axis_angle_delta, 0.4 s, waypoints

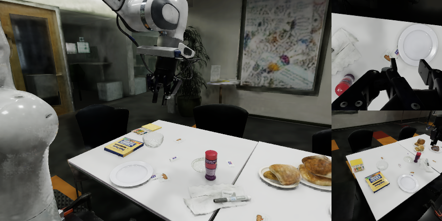R 436 -44 350, -22 11 -97, 0 99 11, 39. Camera -108 -440 509, 79 54 -28, 56 -83 -3

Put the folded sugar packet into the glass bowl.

position: 9.9 3.5 -14.4; rotation: -0.31 -0.44 -0.84 12.5; gripper: 3.9
